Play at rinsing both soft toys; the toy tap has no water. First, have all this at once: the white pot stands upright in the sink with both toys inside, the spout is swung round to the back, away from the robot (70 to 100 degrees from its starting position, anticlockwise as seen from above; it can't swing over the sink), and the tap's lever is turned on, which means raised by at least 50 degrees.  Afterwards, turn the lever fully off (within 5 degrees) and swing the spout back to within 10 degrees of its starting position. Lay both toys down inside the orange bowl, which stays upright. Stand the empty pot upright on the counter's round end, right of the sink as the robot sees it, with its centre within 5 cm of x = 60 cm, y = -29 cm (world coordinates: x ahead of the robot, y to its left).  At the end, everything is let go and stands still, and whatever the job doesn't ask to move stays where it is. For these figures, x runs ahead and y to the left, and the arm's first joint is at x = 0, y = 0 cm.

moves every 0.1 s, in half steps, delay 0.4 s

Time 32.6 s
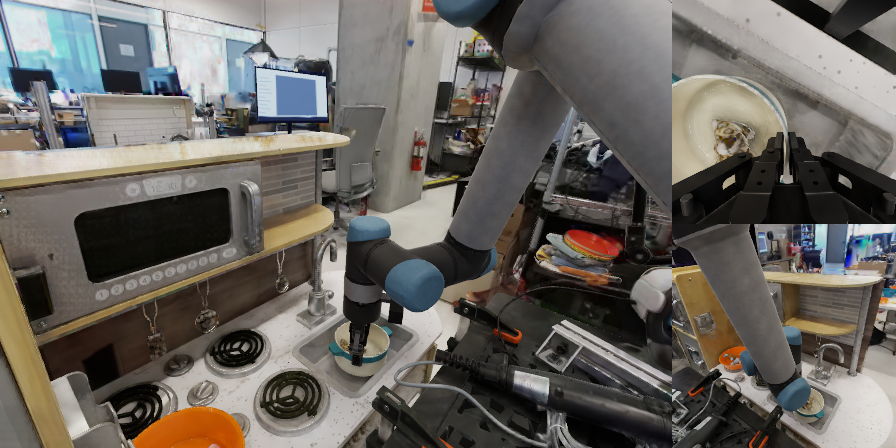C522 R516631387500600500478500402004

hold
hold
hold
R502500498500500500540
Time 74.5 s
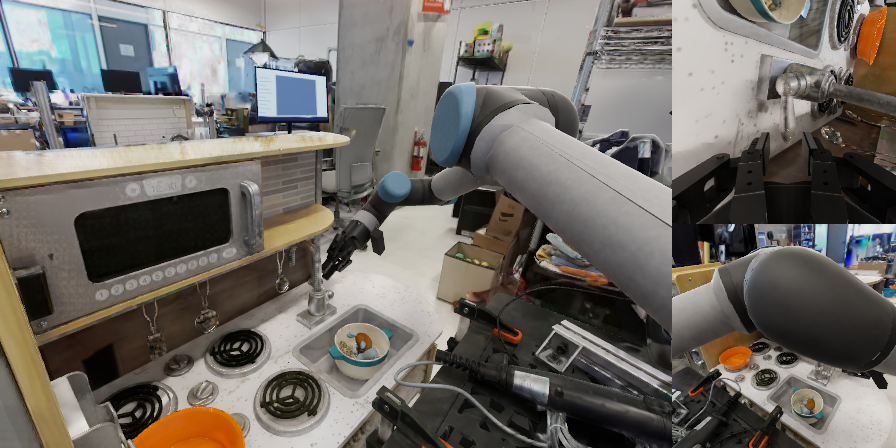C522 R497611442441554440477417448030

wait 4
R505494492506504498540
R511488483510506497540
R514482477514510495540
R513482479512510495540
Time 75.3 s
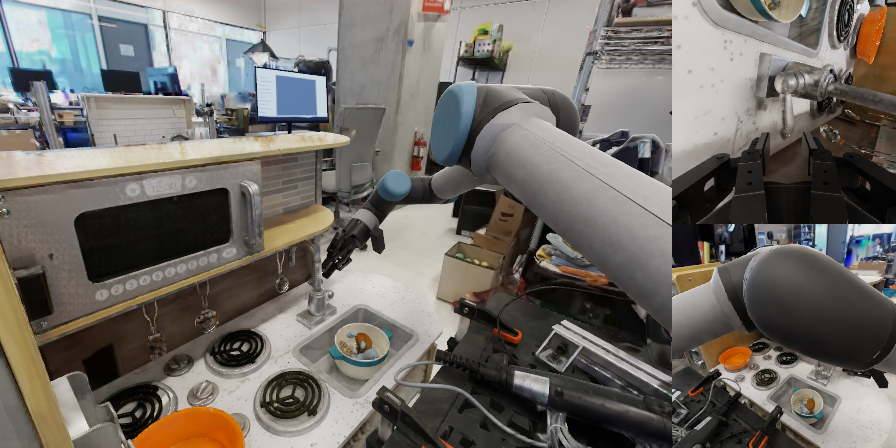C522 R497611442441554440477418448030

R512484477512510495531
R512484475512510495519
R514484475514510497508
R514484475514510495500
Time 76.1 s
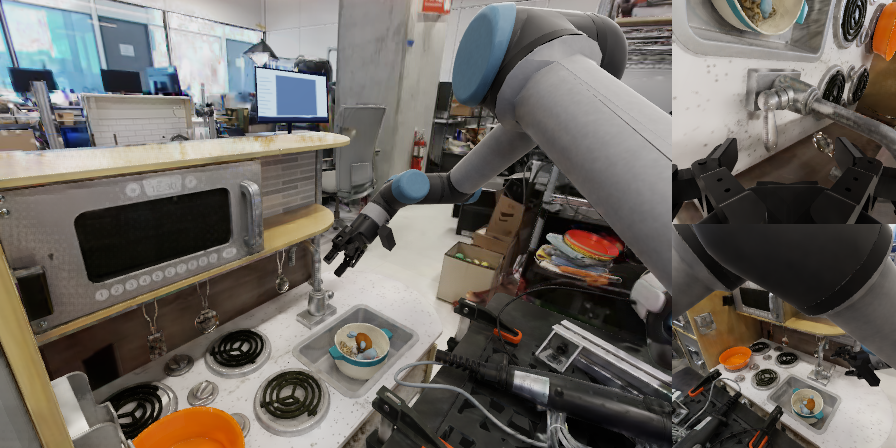C522 R501605435438565456468428439084

R514484473512510497500
R512484475512510495500
R514484475512510495500
R511488479510508495500
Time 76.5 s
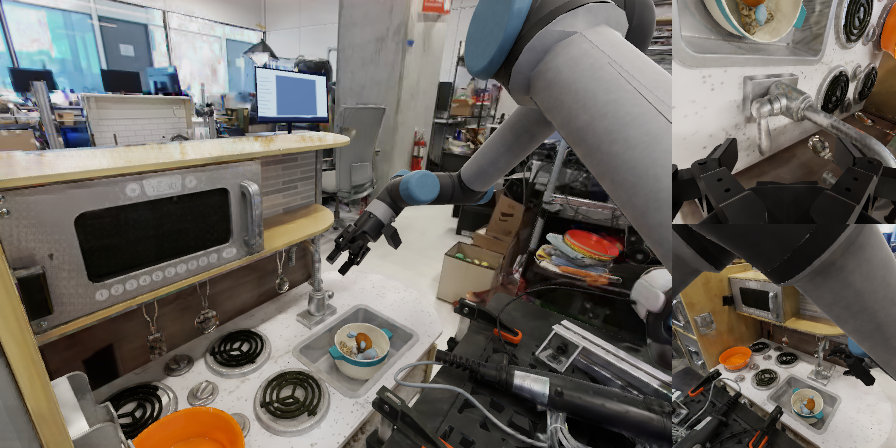C522 R503603431438569463463432436084

R508488475512508497500
R504488476512510497500
R504484472514512495500
R502484472514512495500
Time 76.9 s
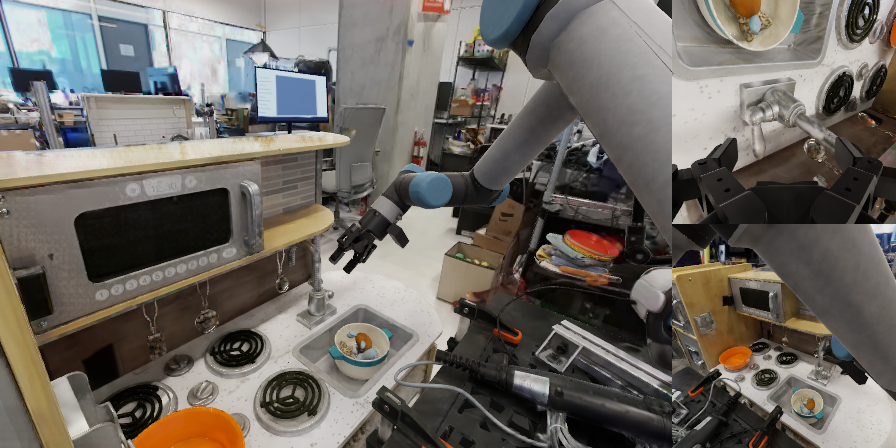C522 R505599427438573472458438434084

R502488474512510495500
R498488474518514495500
R494488474523520490500
R492490478522518492500
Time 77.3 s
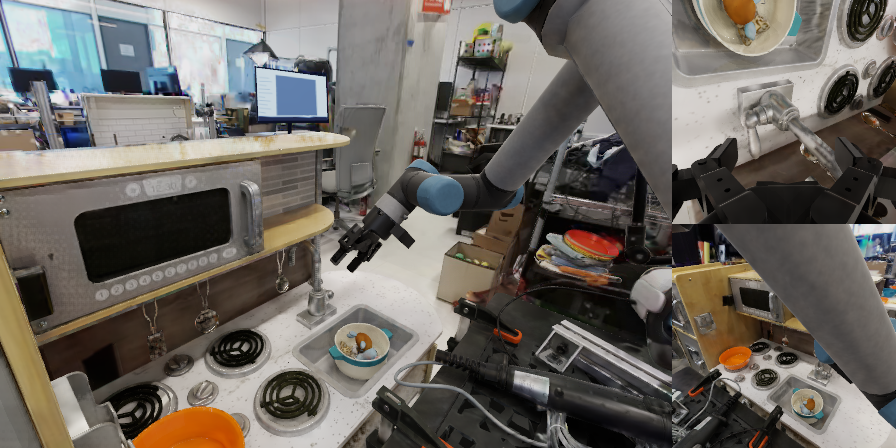C522 R506597423438576482452445432084

R491494485521520490500
R491498489523520490500
R487496485529528486500
R487498487531528486500
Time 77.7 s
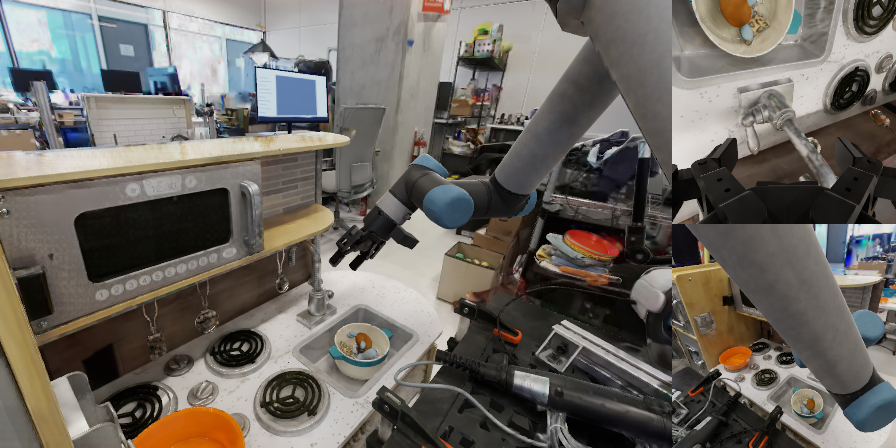C522 R506594419441581499442457431084

R485496487531528486500
R487498487531526486500
R485502487529528486500
R483506485529528486500
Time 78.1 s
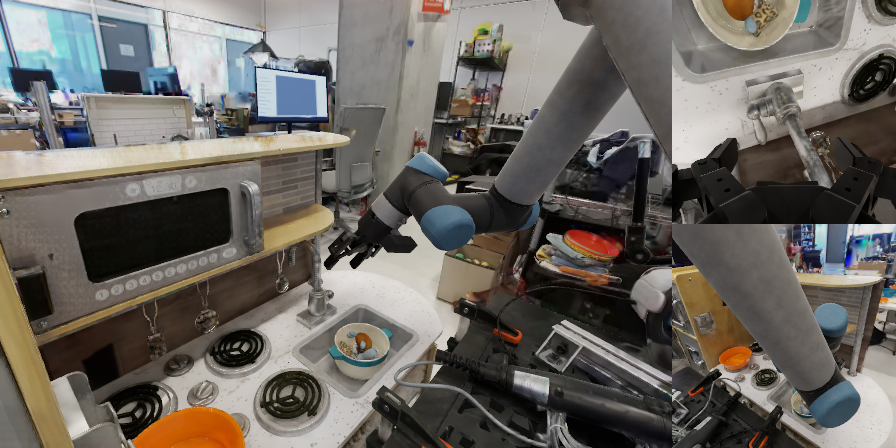C522 R504593418448583521430473435084

R479508485529528486500
R479508485529526486500
R479508487529528486500
R481506491529528486500
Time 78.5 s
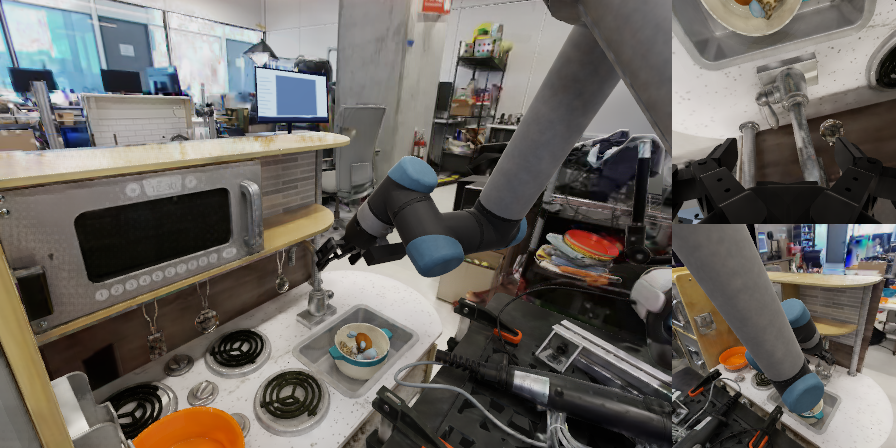C522 R502592417461580546417492444084

R483506493531528486500
R488506495531528486500
R490506497531528486500
R492504501529528486500
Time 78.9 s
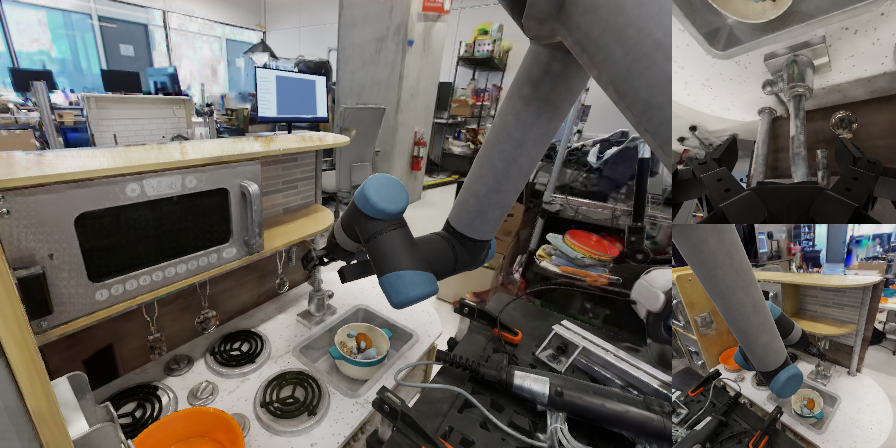C522 R499591415475573564410507457084

R494504502526526500500
R496504502523526514500
R498506504522526525500
R498506506522526527500
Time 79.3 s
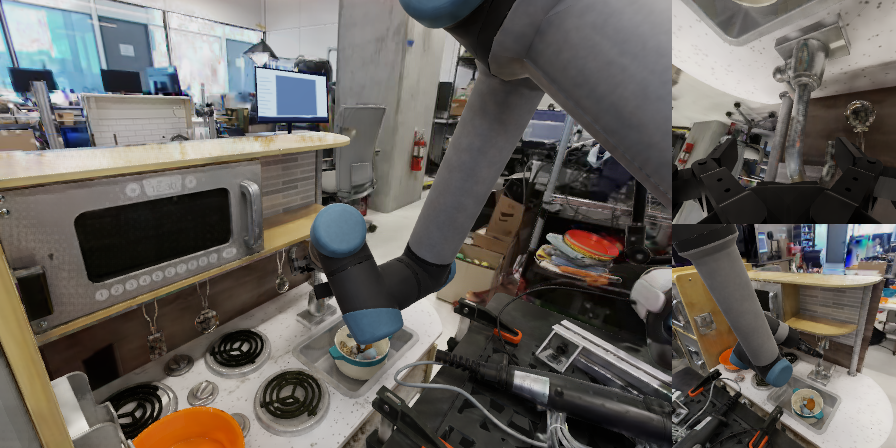C522 R496590415497558581405523479084

R501506508522526527500
R503506510522526527500
R505506512522526527500
R507506512522526527500
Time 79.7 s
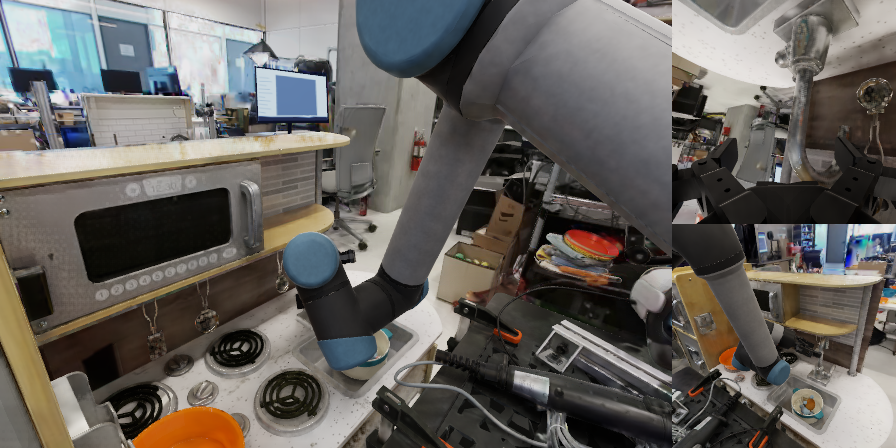C522 R496589417505545589401514498084

R509506513520526529500
R509504515520526527500
R509504517522526529500
R509504517522526527500
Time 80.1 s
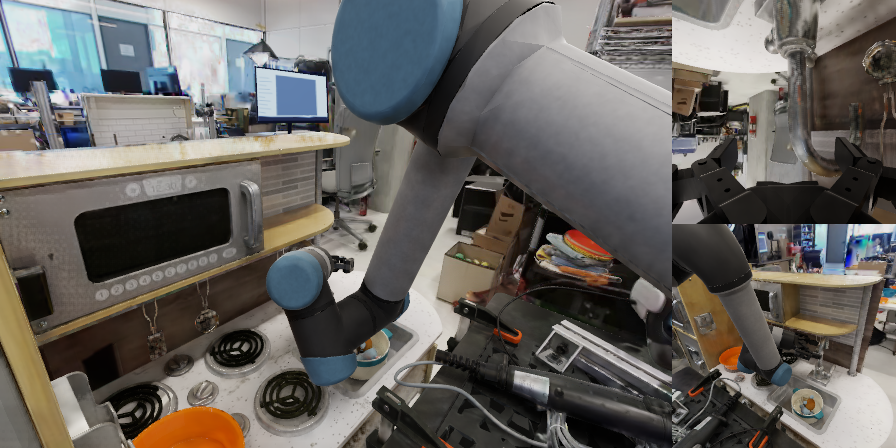C522 R496588419512535593401498514084

R509506515522526529500
R509506515520526527500
R505506512519520521500
R503504510515512515500
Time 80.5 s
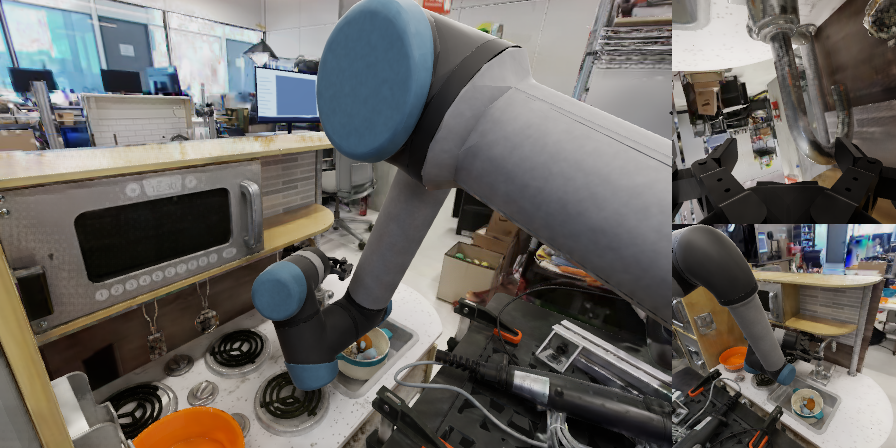C522 R498587423522525594406478528085

R496504504508490497500
R494506502501474484500
R492506499498464472500
R492506499498464472500
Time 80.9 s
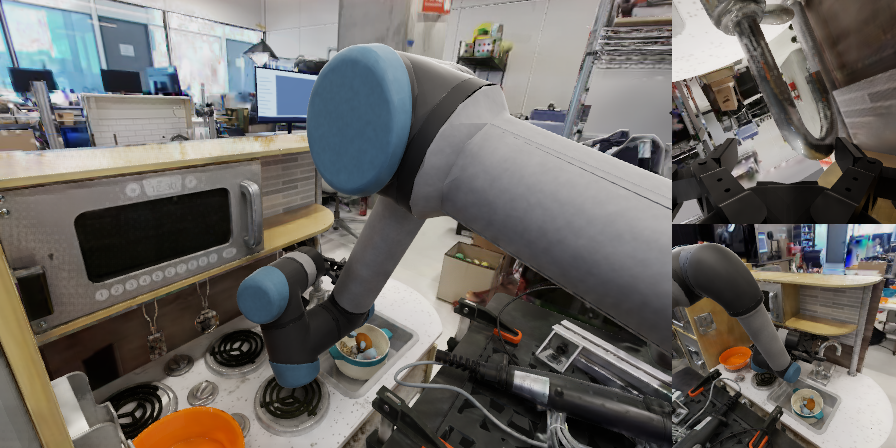C522 R499586426533516593417459537085

R490506497498464474500
R488502499498464474500
R488500499498464474500
R488498501498464474500
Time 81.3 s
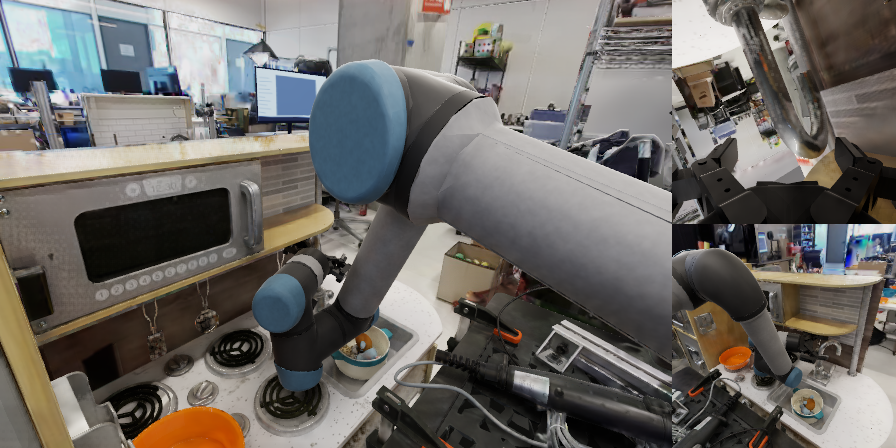C522 R497585427520513597409467523085

R494498504499474480500
R499498508499486486500
R509502511498506498500
R513504511498516506500
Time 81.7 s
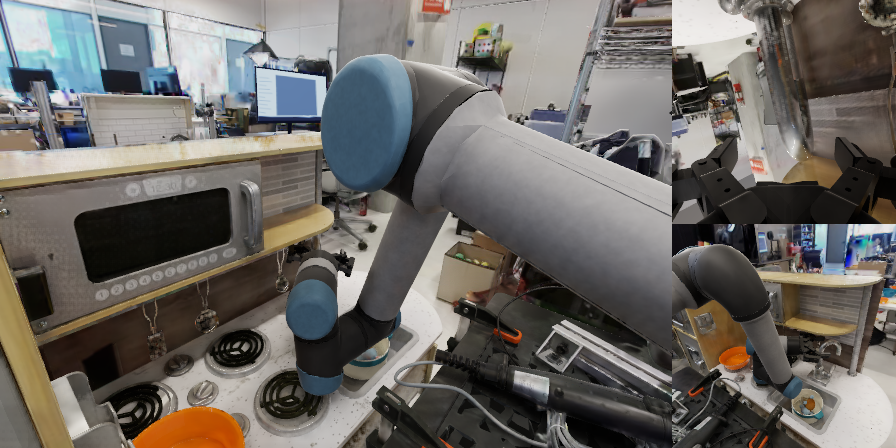C522 R495585427497512599401485499085

R515506511499522510500
R515510507499522512500
R514514501499522512500
R514516499499522514500
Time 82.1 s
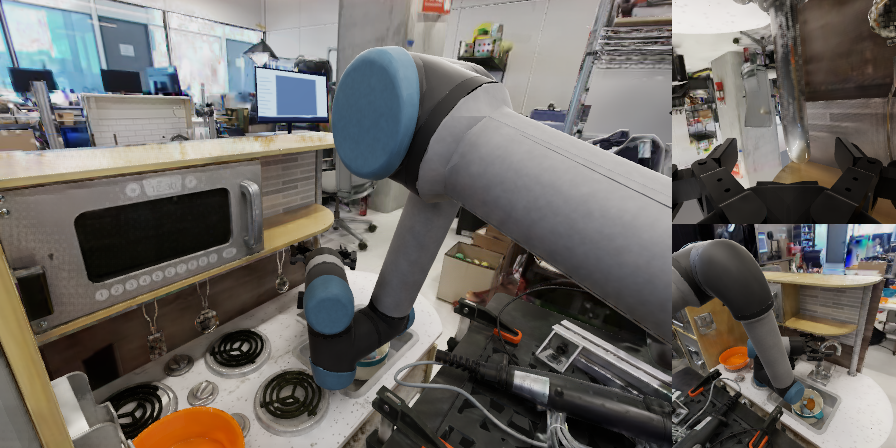C522 R496584429496513599401488498085

R508514497499514508500
R506516498499514510500
R506516496499514510500
R508516493501518514500
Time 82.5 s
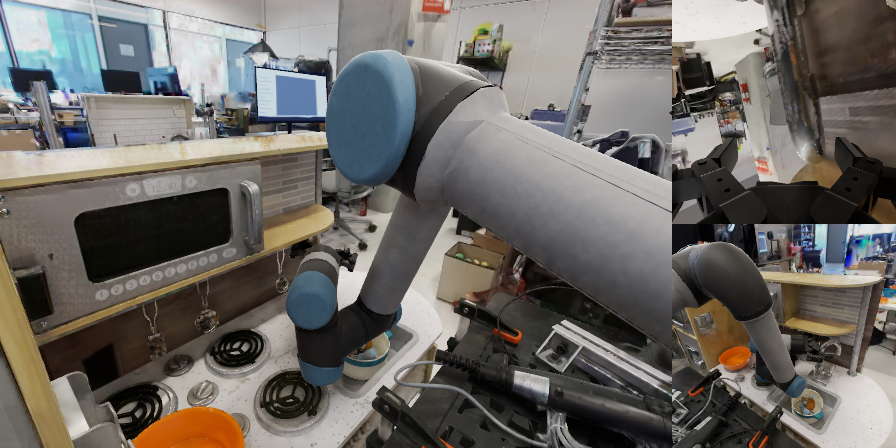C522 R498584430508513599402481510085

R508514493499514510500
R508516493501514510500
R508516495501512510500
R506514496501512512500
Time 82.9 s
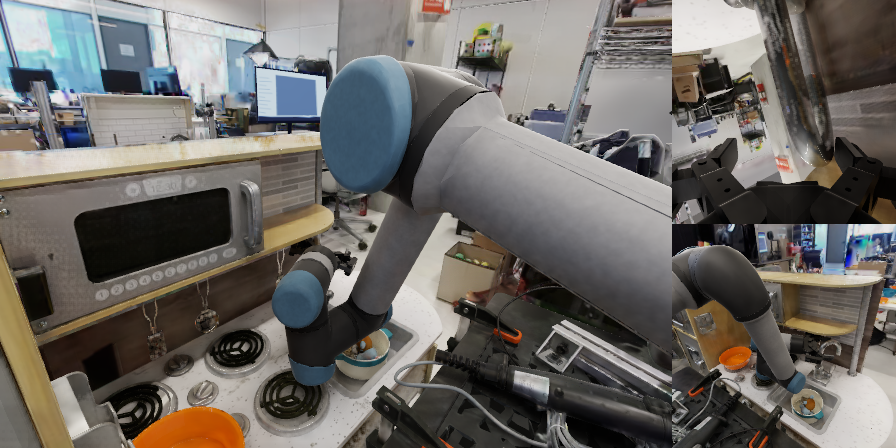C522 R499585430516514598405475520085

R504514496501512510500
R504512494501510508500
R504510494501510508500
R504512494501508508500
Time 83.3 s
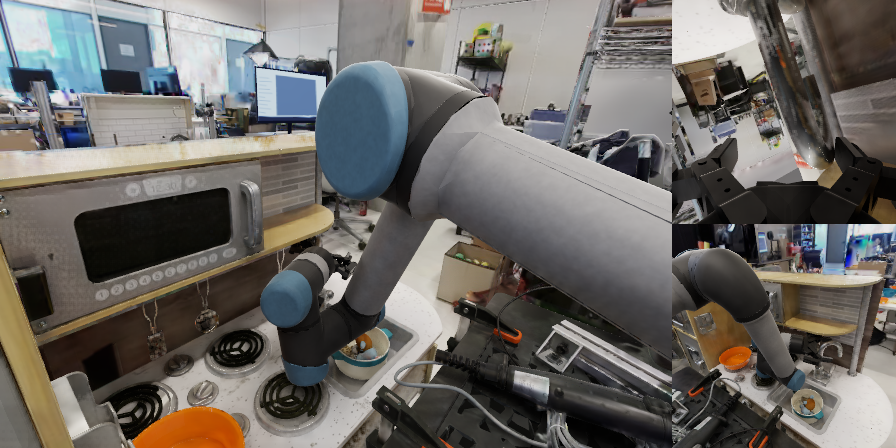C522 R501586430525514596410467528085

R504512496501510508500
R504510496503510508500
R504512494501510508500
R504512494503508508500
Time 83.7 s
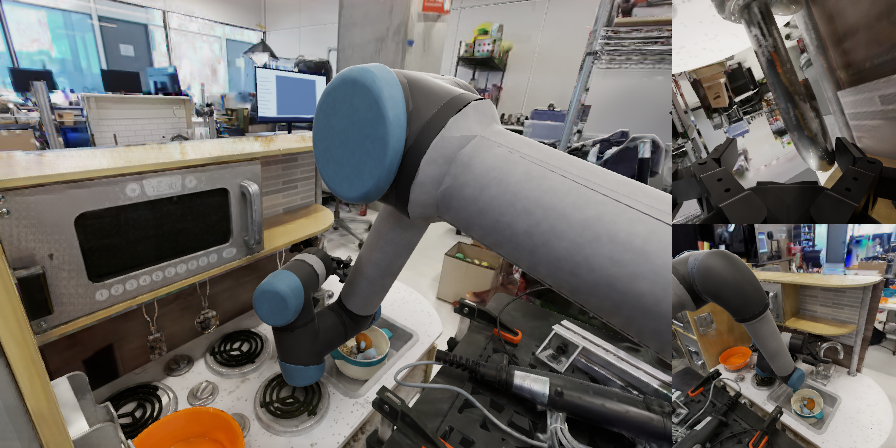C522 R502587429529515594413463533085

R504514494501508508500
R504512494503508508500
R502510494500506506500
R502506496
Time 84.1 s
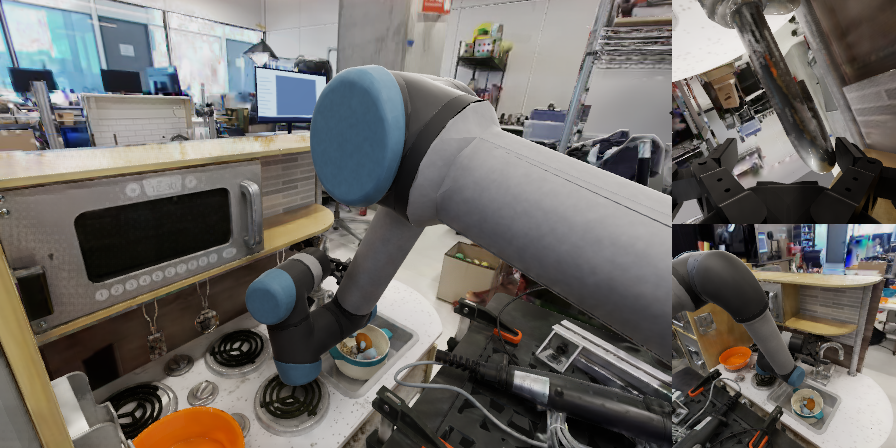C522 R502588429535516592418457538085

R500508498
R500508498
R500508498
R500506498
